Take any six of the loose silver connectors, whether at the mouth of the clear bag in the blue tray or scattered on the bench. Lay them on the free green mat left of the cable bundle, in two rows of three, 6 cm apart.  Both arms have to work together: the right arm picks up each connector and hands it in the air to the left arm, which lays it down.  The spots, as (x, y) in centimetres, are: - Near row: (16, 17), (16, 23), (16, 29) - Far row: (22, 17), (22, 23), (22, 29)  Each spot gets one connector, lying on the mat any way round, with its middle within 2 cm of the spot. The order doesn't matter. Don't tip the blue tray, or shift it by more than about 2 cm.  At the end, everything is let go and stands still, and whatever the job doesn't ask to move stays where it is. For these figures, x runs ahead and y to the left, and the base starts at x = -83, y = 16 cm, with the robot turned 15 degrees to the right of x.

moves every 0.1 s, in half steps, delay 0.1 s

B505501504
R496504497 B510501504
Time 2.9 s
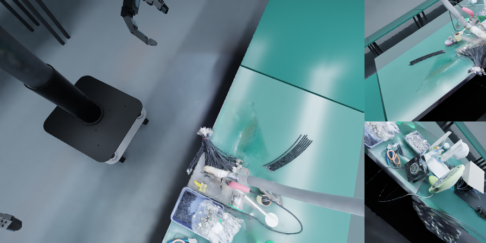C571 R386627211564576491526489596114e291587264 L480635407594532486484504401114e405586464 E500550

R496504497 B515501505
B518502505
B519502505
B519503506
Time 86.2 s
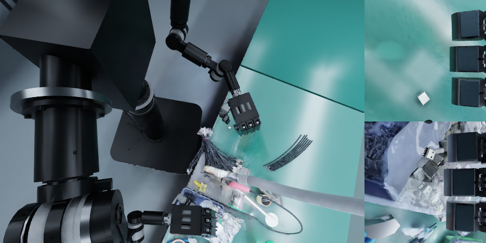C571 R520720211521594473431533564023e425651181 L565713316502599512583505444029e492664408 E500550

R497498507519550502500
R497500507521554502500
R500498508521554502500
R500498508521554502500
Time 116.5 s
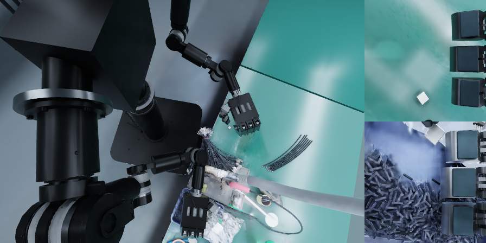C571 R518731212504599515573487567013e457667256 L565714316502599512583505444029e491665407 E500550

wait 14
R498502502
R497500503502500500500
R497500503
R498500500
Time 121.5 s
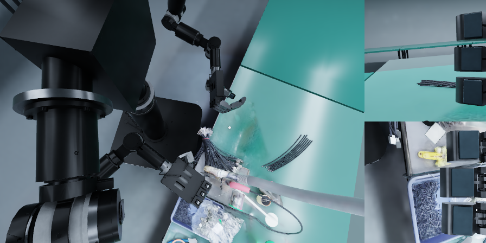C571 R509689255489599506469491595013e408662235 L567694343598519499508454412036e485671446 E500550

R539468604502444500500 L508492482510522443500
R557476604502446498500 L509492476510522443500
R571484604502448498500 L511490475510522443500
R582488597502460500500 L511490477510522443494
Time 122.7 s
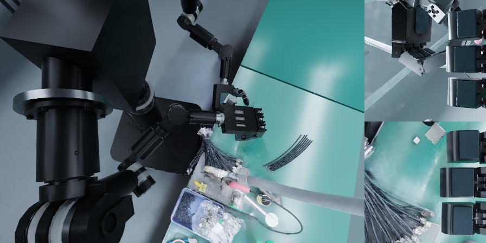C571 R559680310487599500425490565013e451667262 L571688327542423452438514423025e505670444 E500550

R541506551500508500500e565480527 L485506458e487502458
R530506535498506498500 L488498474e486502472
R520504526 L492494490
R509502512 L495496497
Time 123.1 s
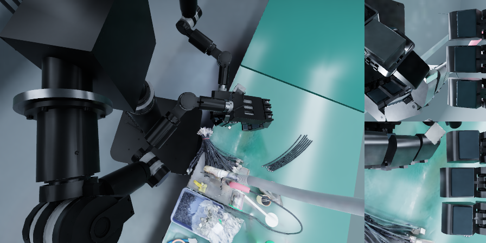C571 R568682321487599500428491569013e463662269 L568688320540422451438516423025e504670437 E500550

hold
hold
hold
L495496497
L492490493
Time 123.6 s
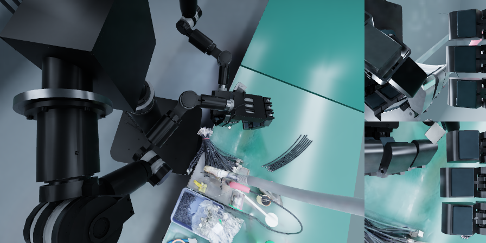C571 R568682321487599500428491569013e464662270 L568688320540422451438516423025e504670437 E500550

L488486492498498500500
L483482489
L484484491
L489488494
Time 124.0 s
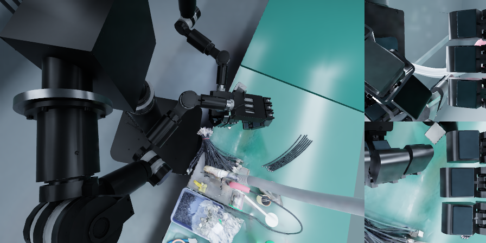C571 R568682321487599500428491569013e464662270 L565684318541422452438515423025e502671437 E500550

L493494495
L495496497
hold
hold
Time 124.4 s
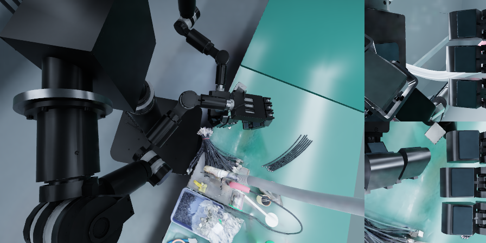C571 R568682321487599500428491569013e464662270 L564683317541422452438515423025e501671437 E500550

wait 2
L500498498
L500496498
L500496498500502500487
L500498500502502500487
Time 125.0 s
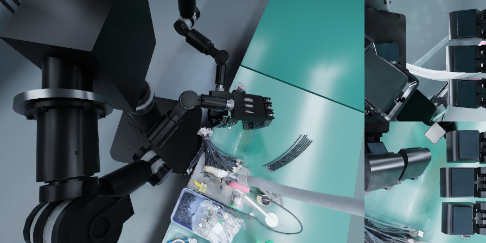C571 R568682321487599500428491569013e464662270 L564683317541422452438515423018e501671437 E500550

Re514502491 L500498500
Re518502488 L498498498
hold
hold
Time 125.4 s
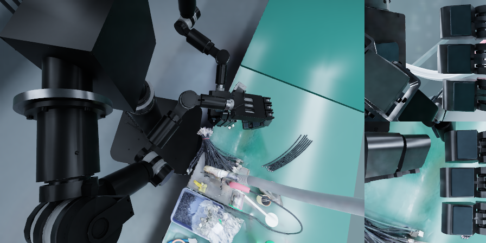C571 R568682321487599500428491569013e466662269 L564682317541423452438515423011e502671437 E500550

R500500500500502500508
R500498498500502500508
R498494498
R497492496
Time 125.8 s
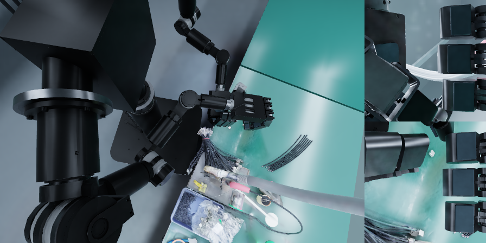C571 R568681321488599500428491569020e466662268 L564682317541423452438515423011e502671437 E500550

R498486492e516504486
R498480490e518504486
R497472486
R495464487
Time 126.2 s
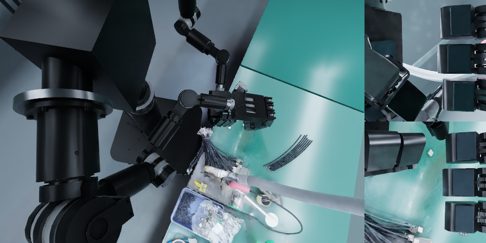C571 R567676319488599500428491569020e467662267 L564682316541423452438515423011e502671437 E500550

R496480493
hold
hold
hold
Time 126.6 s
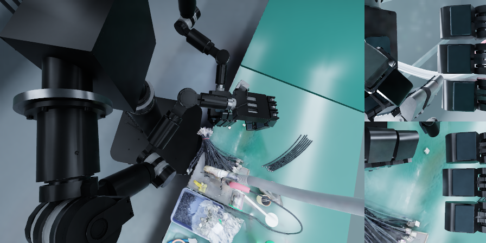C571 R567673318488599501428491569020e467662267 L564682316541423452438515423011e502671437 E500550

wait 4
B501505500
B503510500
B505514500
B506517500
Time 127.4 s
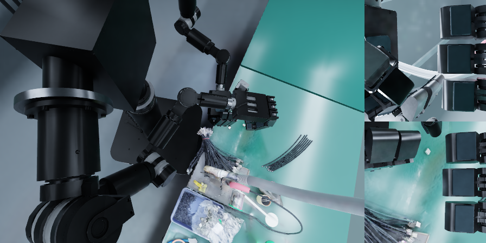C571 R567673319488599501428491569020e468662268 L564682317541423452438515423011e502671438 E500550

B507518500
B507518500
B508518500
B508518500
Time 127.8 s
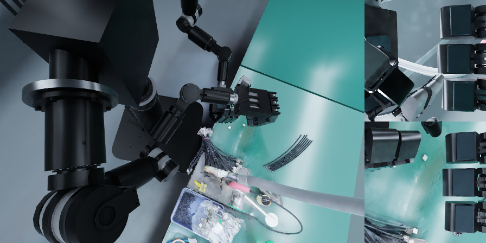C571 R570673324488599501428491569020e471662273 L567682322541423452438515423011e505671443 E500550

B508518500
B508517500
B508517500
B508517500
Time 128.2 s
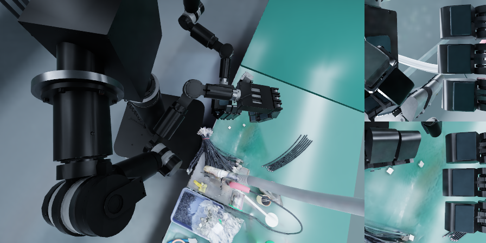C571 R573673328488599501428491569020e473662277 L570682326541423452438515423011e508671447 E500550

B507518500
B507518500
B507518500
B508518500
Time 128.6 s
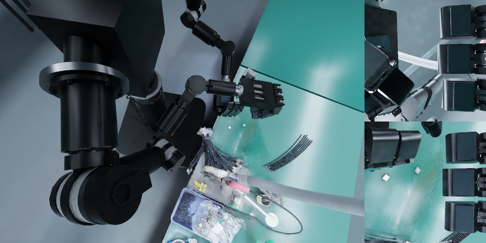C571 R575673332488599501428491569020e476662281 L572682330541423452438515423011e510671450 E500550

B508517500
B508517500
B508517500
B508518500
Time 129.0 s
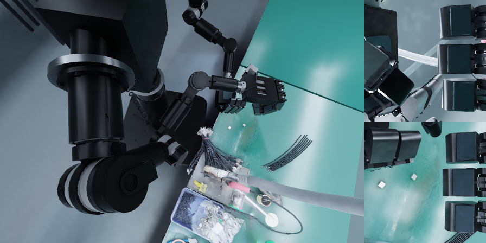C571 R578673336488599501428491569020e479662285 L575682334541423452438515423011e513671455 E500550

B508518500
B508518500
B507518500
B507518500
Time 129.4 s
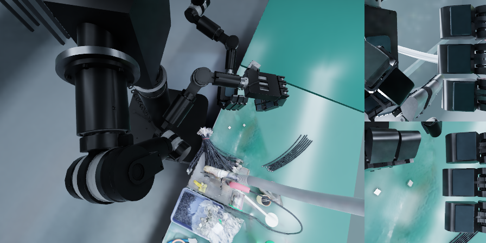C571 R581673340488599501428491569020e482662289 L578682338541423452438515423011e516671459 E500550

B507518500
B508518500
B508517500
B508517500
